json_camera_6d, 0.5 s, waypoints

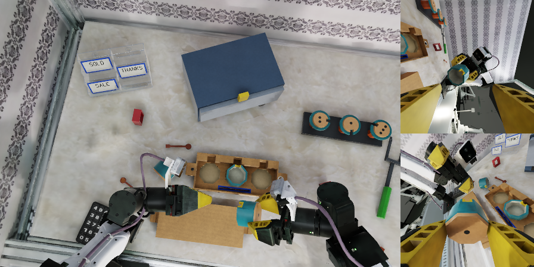R 129 190 738, -90 -1 44, 36 -59 72, 58. L 15 153 728, 100 -1 -5, -5 -18 -98, 81. Camera 946, 0 -24 -97
{"right": {"position": [0.129, 0.190, 0.738], "rotation": [-0.246, -0.810, -0.533, 0.361, -0.587, 0.725], "gripper": 0.058}, "left": {"position": [0.015, 0.153, 0.728], "rotation": [-0.001, -0.983, 0.184, -0.049, -0.183, -0.982], "gripper": 0.081}}

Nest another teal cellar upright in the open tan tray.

{"right": {"position": [0.104, 0.160, 0.694], "rotation": [0.047, -0.784, -0.618, 0.154, -0.606, 0.780], "gripper": 0.017}, "left": {"position": [0.015, 0.153, 0.728], "rotation": [0.001, -0.984, 0.181, -0.051, -0.181, -0.982], "gripper": 0.082}}
